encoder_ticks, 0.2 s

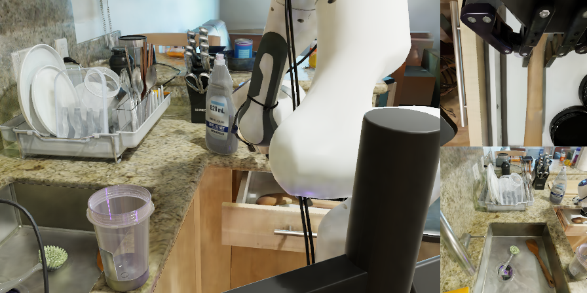R joints -19 25 -1 -131 -45 137 -38, 404 -243 96, -31 -41 -86, 81 -58 -2, 27. Camera -348 383 644, 83 -41 -39, -44 -90 0
1833,2332,2031,552,1539,3612,1618,27

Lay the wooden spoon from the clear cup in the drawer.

1837,2382,2021,576,1517,3646,1652,0
